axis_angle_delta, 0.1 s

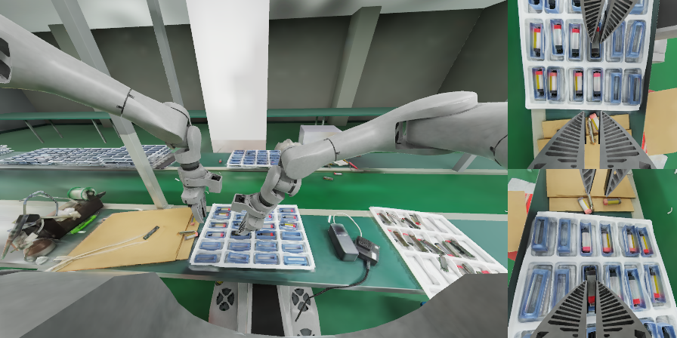R 152 94 49, 18 42 -89, 98 -8 16, 12. L 165 250 117, 0 6 -100, -100 1 0, 23. Base. Camera -236 24 577, 86 2 -50, 1 -100 -2

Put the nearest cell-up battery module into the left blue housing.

right position: -0.1 0.0 0.0; rotation: 0.12 0.36 0.93 0.1; gripper: 2.6
left position: 0.0 0.0 0.0; gripper: 2.4
